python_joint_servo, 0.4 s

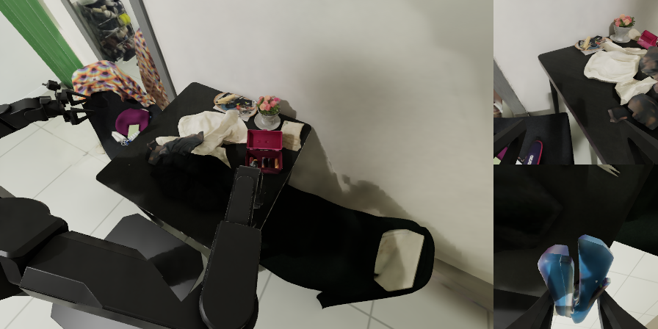R joints -57 73 76 -93 -80 -3 77, 364 -446 117, -6 -2 -100, 30 -95 0, 40. L joints -8 -57 -5 118 55 -4 -24, 393 281 208, 81 -47 -34, -50 -87 0, 92. Camera 129 -572 805, 46 25 -85, 48 -88 0
right.servo_j([-0.988, 1.266, 1.326, -1.617, -1.395, -0.057, 1.336])
right.gripper.move(0.040)
left.servo_j([-0.137, -0.992, -0.090, 2.059, 0.960, -0.070, -0.415])
left.gripper.move(0.092)

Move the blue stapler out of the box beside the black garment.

right.servo_j([-0.889, 1.269, 1.330, -1.630, -1.514, -0.318, 1.230])
right.gripper.move(0.029)
left.gripper.move(0.093)
